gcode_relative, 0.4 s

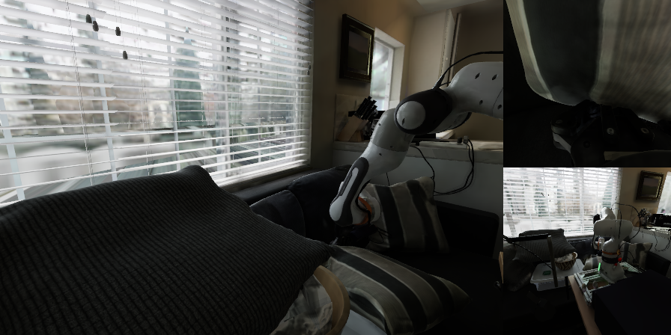R 587 -258 -217, 11 -4 -99, 27 96 -1, 0. Camera 217 695 376, 66 -72 -20, -74 -67 -2

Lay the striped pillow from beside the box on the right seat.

G91 G1 X-37.4 Y-18.6 Z-0.2 A0.1 B0.0 C0.2 S0.0
